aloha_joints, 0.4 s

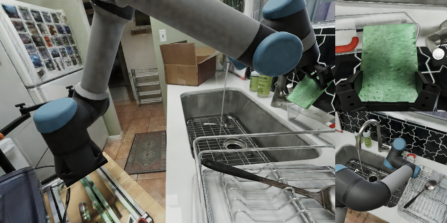R joints -234 -57 88 -157 -73 173, 626 -518 190, 57 -29 -77, 62 77 17, 66. Camera -40 -552 378, 60 68 -43, 70 -70 -12
[-4.088, -0.992, 1.540, -2.746, -1.276, 3.026, 0.78]

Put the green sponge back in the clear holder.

[-4.094, -0.955, 1.512, -2.803, -1.254, 3.060, 0.30]
